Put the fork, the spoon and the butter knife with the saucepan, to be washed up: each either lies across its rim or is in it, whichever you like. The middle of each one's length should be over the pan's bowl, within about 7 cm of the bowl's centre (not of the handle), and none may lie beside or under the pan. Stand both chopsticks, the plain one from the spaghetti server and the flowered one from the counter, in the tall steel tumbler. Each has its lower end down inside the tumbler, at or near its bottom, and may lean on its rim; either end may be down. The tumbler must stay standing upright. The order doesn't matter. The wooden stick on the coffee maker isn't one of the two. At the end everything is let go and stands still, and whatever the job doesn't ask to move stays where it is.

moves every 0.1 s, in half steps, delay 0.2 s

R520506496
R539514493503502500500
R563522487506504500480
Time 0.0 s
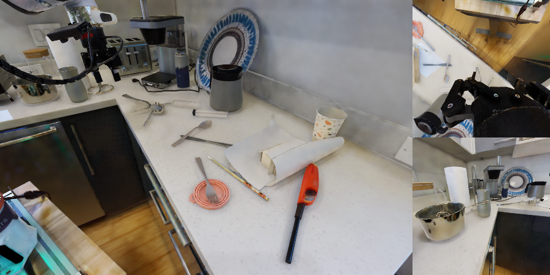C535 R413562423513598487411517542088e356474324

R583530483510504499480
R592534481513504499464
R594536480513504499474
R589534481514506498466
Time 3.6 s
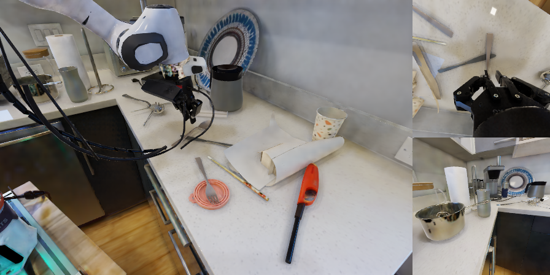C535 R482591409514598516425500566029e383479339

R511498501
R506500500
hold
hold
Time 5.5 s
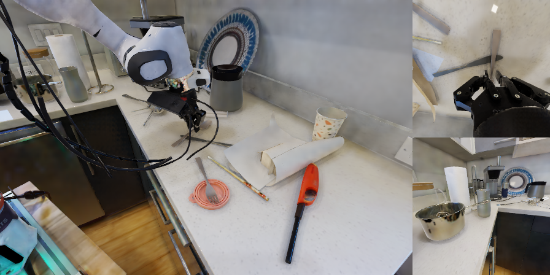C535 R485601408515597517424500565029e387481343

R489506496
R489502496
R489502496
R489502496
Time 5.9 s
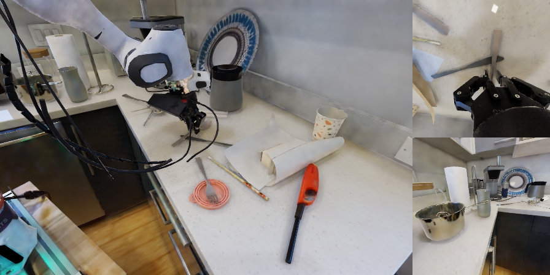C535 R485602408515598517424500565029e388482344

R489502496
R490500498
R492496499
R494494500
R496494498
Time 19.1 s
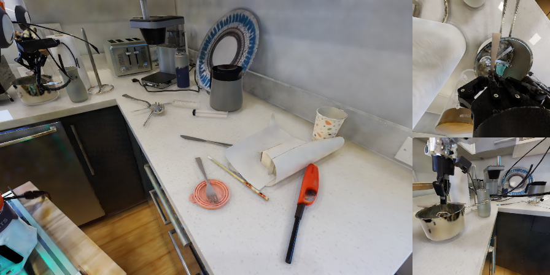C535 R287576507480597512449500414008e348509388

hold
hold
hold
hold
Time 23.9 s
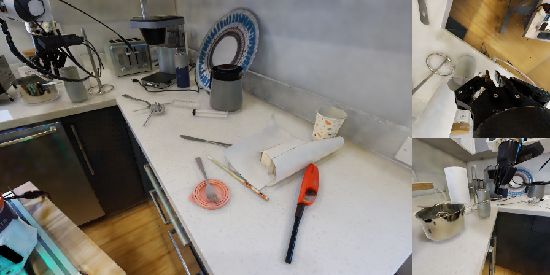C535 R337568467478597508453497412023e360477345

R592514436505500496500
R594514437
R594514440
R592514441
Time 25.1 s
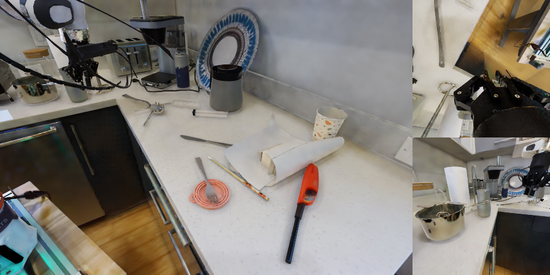C535 R377574448480598509455499411028e360474331

R590514443500498497500
R590514443
R592514441
R590514443
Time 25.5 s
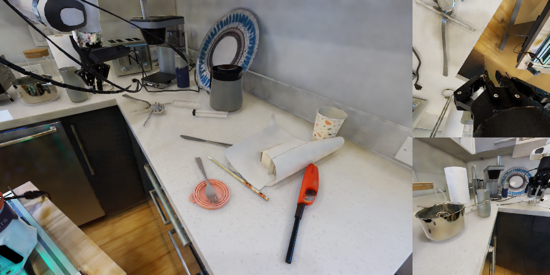C535 R390576443480597510455500410028e361474330

R592514441498498494500
R593516443498496494500
R592516444496496495500
R593518446496498495500
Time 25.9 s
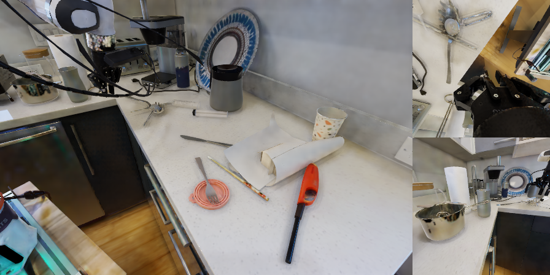C535 R404577437480597510456500410028e363474329

R594518447496498495500
R594518450496498495500
R594518453495498497500
R595516454495496497500
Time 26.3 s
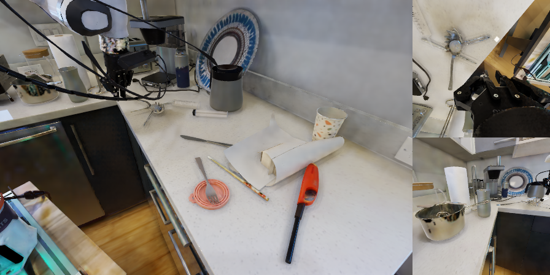C535 R417578430481598510457501410028e365474329

R598514457495496497500
R599514456495496497500
R599514456495498497500
R599514456496498498500
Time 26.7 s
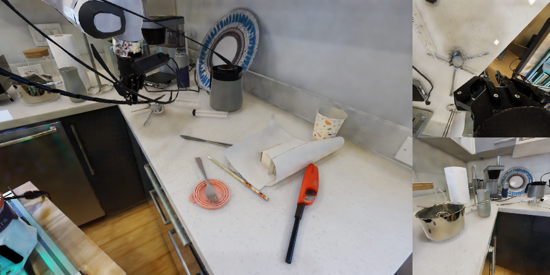C535 R430580424481598510458501409028e368475331

R599512456496498498500
R598512454493496498500
R598512454493496498500
R599512456493496498500
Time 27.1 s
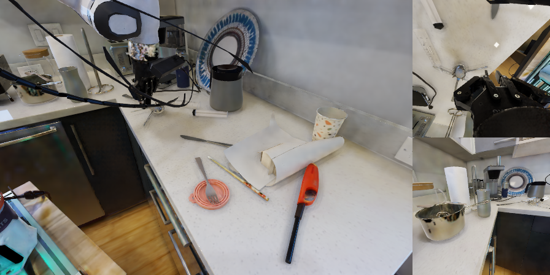C535 R443581418482598510459502409028e372476333

R599514456495498497500
R599514456495498497500
R598514454494498500500
R598514454494496500500
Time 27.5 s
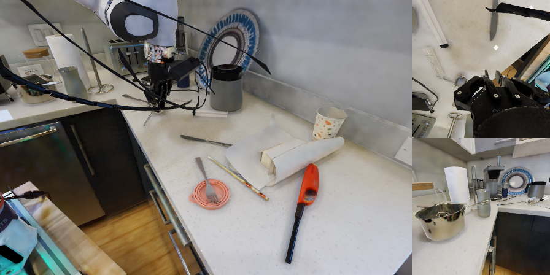C535 R456582412483598510460502409028e378477337

R600514453494496500500
R599516456494498500500
R599516456
R598518457494498500500
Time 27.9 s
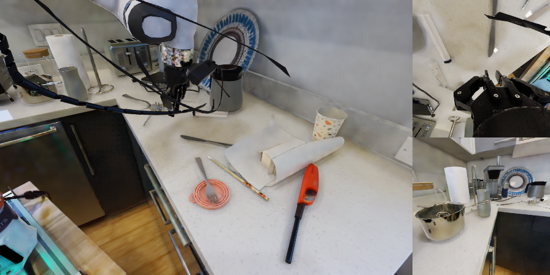C535 R470583406483598509461502408028e384479340

R598520457
R595522460
R570518471
R563518475
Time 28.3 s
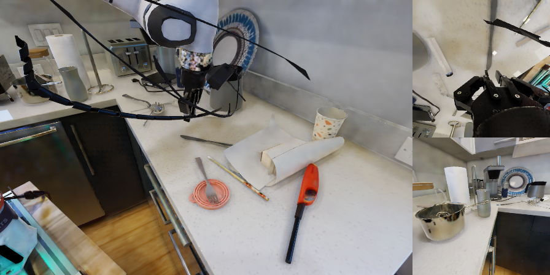C535 R483585400484598508462501408028e391483343

R555518478
R554516480
R545514482
R538518486
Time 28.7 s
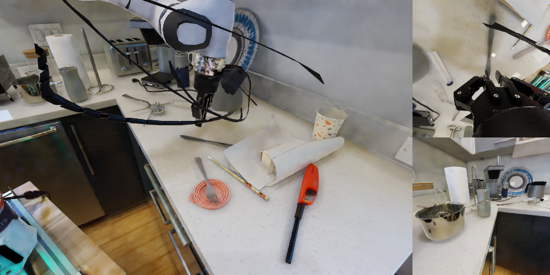C535 R492587396484599506462500407028e397486346

R531518489
R525520489
R523518490
R521516490
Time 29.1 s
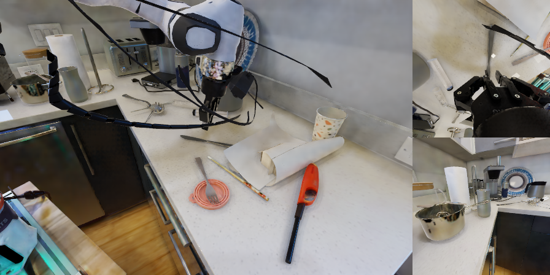C535 R497590394484599506462500407028e400488347

R521516490
R521516490
R518512490
R515510493
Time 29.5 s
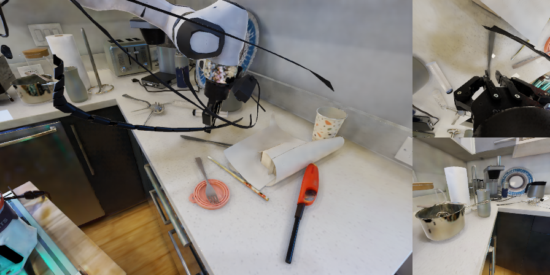C535 R499592393484598506463499407028e402490348

R512506495
R509504495
R507502496
R507502496
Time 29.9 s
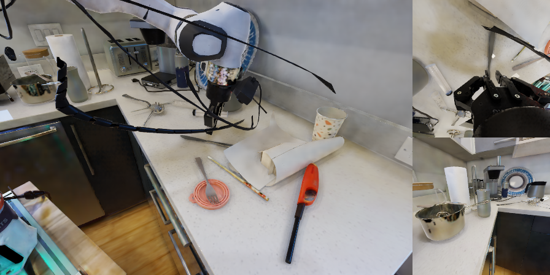C535 R500593393483598506463499407028e403491348

R506502495
R505502496
hold
hold
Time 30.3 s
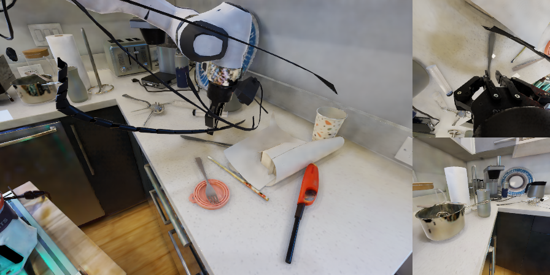C535 R501593392483598506462500408028e404491348

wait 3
R500514500
R500530500
R500540500
R503544500
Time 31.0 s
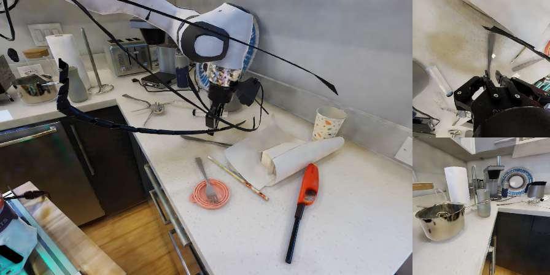C535 R501594392483598506462499408028e404491348

R506542500
R506532500
R504526502
R503522500503500495500
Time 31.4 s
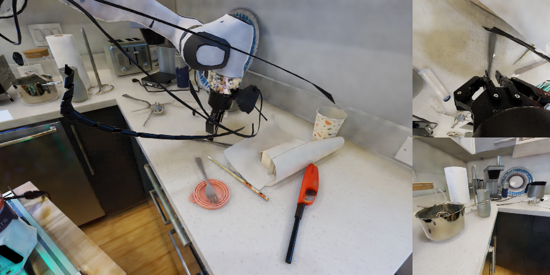C535 R501599392481598505462498408028e406493350

R501522502503500495500
R500524500
R498524501
R498518501
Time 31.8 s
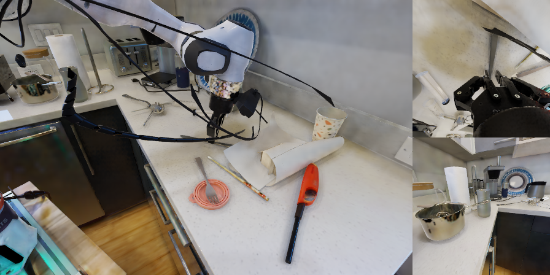C535 R501602392482598506462498407028e407494350

R497514503
R497508503
R497506503
R497506503
